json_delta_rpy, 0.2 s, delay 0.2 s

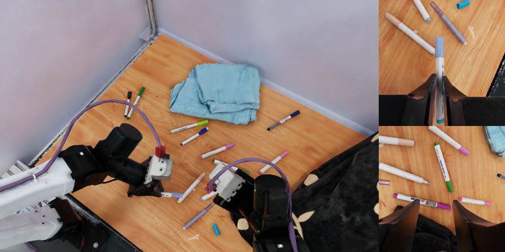R 329 -32 113, 40 61 -68, 90 -14 40, 46. L 205 141 93, 21 -75 -62, -86 -44 24, 11. Camera 148 2 772, 36 24 -90, 54 -84 -1

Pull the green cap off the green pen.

{"right": {"position": {"x": 27.6, "y": -5.4, "z": -17.2}, "rotation": {"roll": 0.7, "pitch": 7.5, "yaw": 5.2}, "grip": 0.52}, "left": {"position": {"x": -3.7, "y": 17.7, "z": -9.6}, "rotation": {"roll": 2.7, "pitch": -1.7, "yaw": 12.9}, "grip": 0.00}}
